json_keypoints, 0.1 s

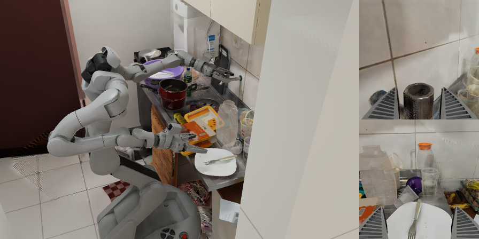R 359 -254 184, 93 1 -36, 1 -100 -1, 119. L 770 201 257, 68 -70 -21, -73 -68 -6, 74. Camera -221 -1446 1234, 30 77 -56, 93 -37 0
{"right": {"points": [247.0, -255.7, 227.5, 358.3, -184.8, 185.0, 359.3, -323.7, 183.1]}, "left": {"points": [688.7, 285.3, 281.8, 736.0, 168.9, 253.8, 804.2, 232.8, 259.7]}}

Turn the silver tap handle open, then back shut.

{"left": {"points": [692.3, 283.2, 281.4, 739.8, 166.7, 253.6, 808.1, 231.2, 259.5]}}
